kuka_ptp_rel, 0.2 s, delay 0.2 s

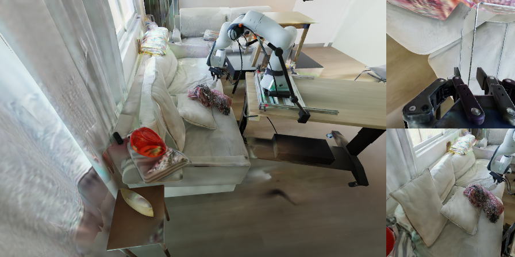R joints -23 73 -17 -93 61 167 24, 430 -442 147, 8 -12 -99, 93 -35 12, 34. Camera 385 1268 1098, 12 -70 -71, -99 -17 0

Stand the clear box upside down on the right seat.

PTP_REL {A1 0.02, A2 2.07, A3 -0.35, A4 2.31, A5 -0.13, A6 -0.38, A7 0.68}
GRIP(32.5)
